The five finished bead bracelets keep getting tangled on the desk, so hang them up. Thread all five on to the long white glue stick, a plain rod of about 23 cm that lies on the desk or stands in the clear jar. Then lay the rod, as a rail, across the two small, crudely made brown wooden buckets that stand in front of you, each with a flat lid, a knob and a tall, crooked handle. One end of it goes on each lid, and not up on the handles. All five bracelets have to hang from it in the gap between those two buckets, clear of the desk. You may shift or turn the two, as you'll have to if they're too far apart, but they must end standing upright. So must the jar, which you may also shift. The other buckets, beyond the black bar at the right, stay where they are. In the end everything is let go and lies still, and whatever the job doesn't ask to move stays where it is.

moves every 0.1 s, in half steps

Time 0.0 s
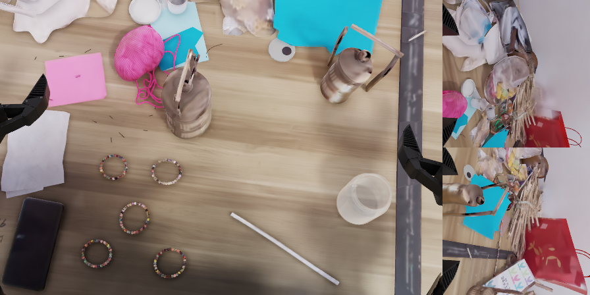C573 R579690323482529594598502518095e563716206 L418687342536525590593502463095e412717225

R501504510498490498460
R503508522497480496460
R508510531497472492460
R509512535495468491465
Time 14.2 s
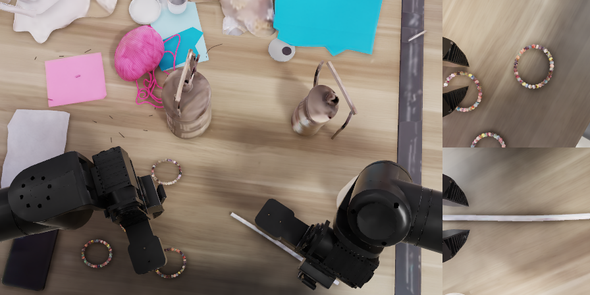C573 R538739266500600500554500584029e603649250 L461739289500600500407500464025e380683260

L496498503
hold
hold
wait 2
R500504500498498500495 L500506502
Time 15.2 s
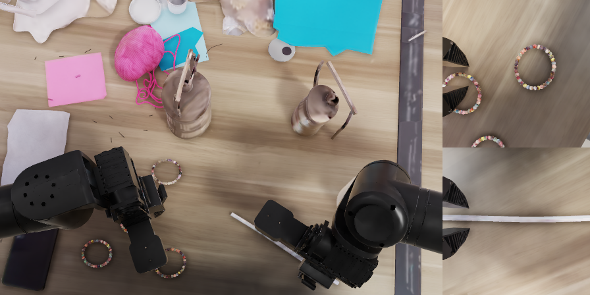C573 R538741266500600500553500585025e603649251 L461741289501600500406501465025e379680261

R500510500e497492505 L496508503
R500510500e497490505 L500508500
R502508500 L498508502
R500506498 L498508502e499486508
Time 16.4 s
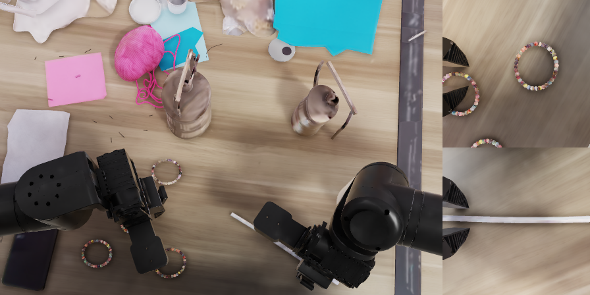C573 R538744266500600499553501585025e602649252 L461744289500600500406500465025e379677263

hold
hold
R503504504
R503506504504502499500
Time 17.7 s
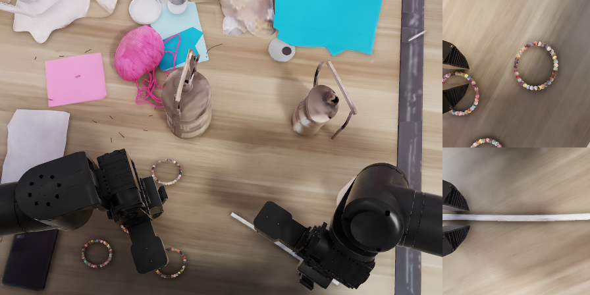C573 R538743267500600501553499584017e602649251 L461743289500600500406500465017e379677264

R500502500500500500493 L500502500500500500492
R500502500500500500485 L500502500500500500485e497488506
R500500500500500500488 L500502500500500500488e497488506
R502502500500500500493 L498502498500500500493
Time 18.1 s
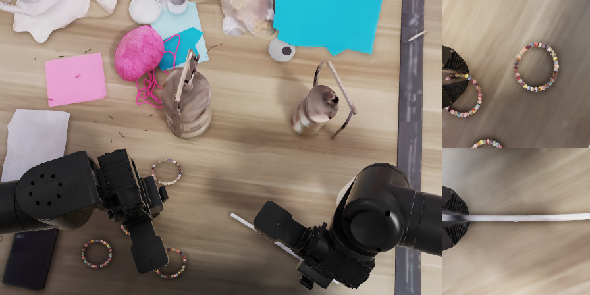C573 R538743267500600501553500584007e603649251 L462743289500600501406500465008e379676264

R502502500500500500494 L498502498500500500493
R502502500500500500494 L498502498500500500493
R499482504505498507494 L500484500499500494493
R493462509508496513494 L502466502498502488493
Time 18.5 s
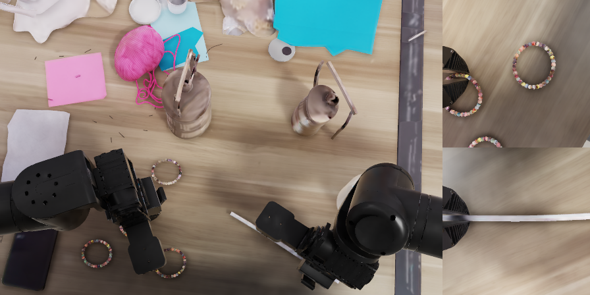C573 R537741267496600502553500585007e604648250 L461742288503600499406502465008e377675263

R478456527508484515494 L508444513501502480493
R464462547506474515494 L513436518502502473493
R469472541506480511494e492480513 L510450517503500479493
R467480541503478510494e488480518 L512452516501500480493
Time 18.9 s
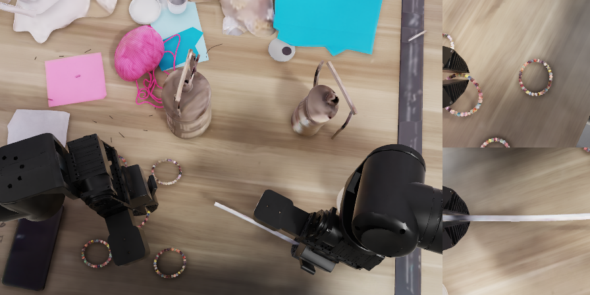C573 R532735275486599505539501592007e604646250 L464732290519598499408517466008e372669260

R462482546501472510494 L518448516500502472493
R467482541503478508494 L511456523503500477493
R469484541503478508494 L511456521501500480493
R460482548501472510494 L517448520500500474493
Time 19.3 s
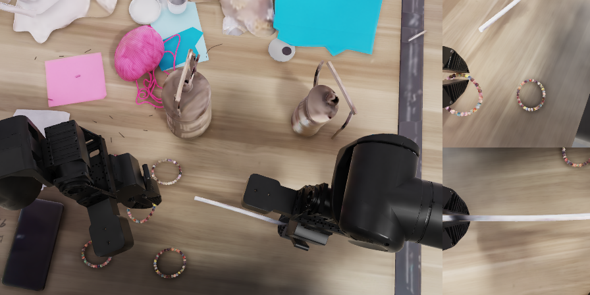C573 R524732284479598503522502598007e601644253 L467722293536593498412534467008e368665257

R467484541501478508494 L511456521501500480493
R474488534503480506494 L508464517499500482493
R474490532501480506494 L512462514499500480493
R476490530501484506494 L506466517502498484493
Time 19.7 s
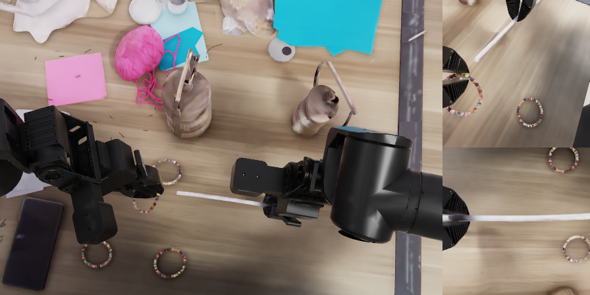C573 R518729292473596501506501600007e599641256 L470715296549587497417546467008e366662255

R484492527501488504494 L508472513502500486493
R488494518500490502494 L505482509501500490493
R490496514500492502494 L503486508499500492493
R490496512500494502494 L505484505499500492493
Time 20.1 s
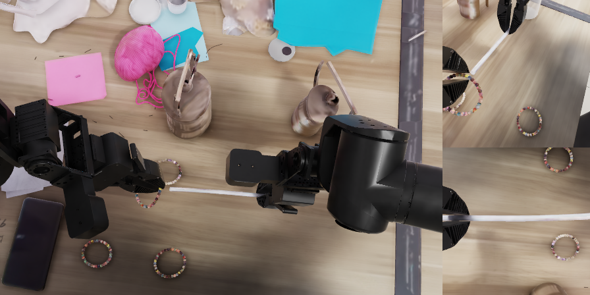C573 R515728296471596499499501600007e597640258 L471711297555583497421551468008e365661254

R491496511500494502494 L505484507501498494493
R491496511500494502494 L505486505501500494493
R493496511500494502494 L505486505499500494493
R491496511500494502494 L503486508499500494493
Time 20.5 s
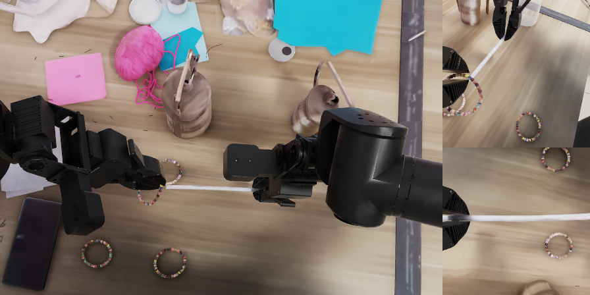C573 R513727298470595498495500600007e596639259 L472709298558581497423554468008e365661254

R495498509500496502494 L503488506501500494493
R497498505 L503492504
L500496502
L502496502
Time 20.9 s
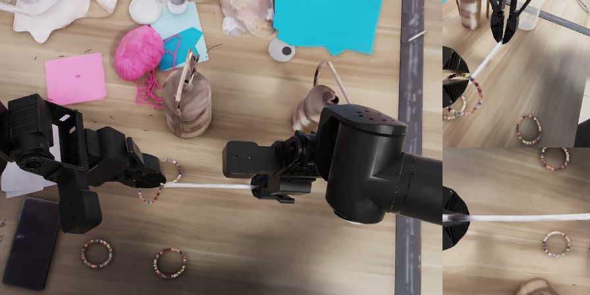C573 R513727299469595498494500600007e596639259 L472708298560580497424556468008e365661254

L502496502
hold
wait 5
L512504500
L526508498498498500493
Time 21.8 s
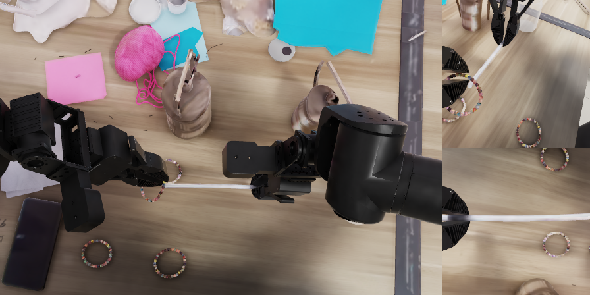C573 R513727299469595498494500600007e596639259 L474707299560580498424556467008e366662255

L542514500
L548516499
L534510499
L526508500
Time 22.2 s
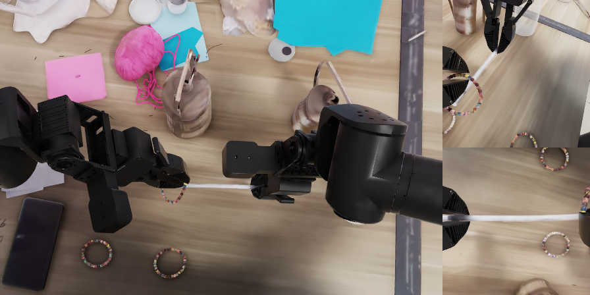C573 R513727299469595498494500600007e596639259 L481709299561580497424556467008e370666260

L529510502
L529512502
L521510503
L512506502
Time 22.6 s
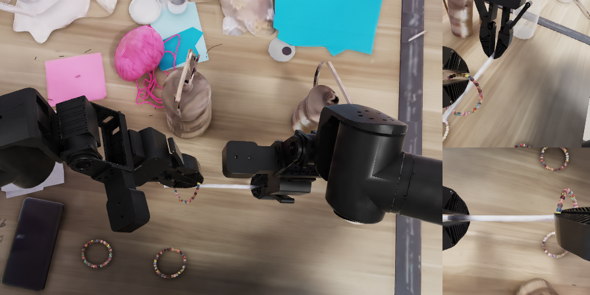C573 R513727299469595498494500600007e596639259 L487711299561580497424556467008e374669263

L510506501
L510506503
L512506502
L512506502
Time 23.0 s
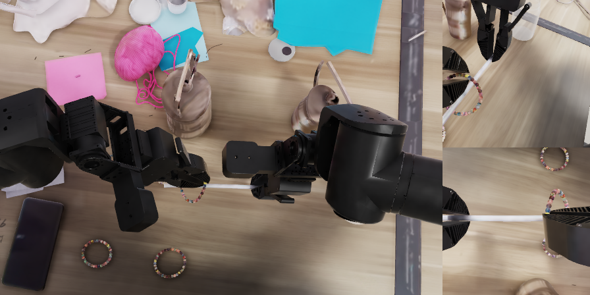C573 R513727299469595498494500600007e596639259 L490712300561580497424556467008e376670265

L508506501
L504506501500498500514
L502504502500498500510
L502504498500500502508
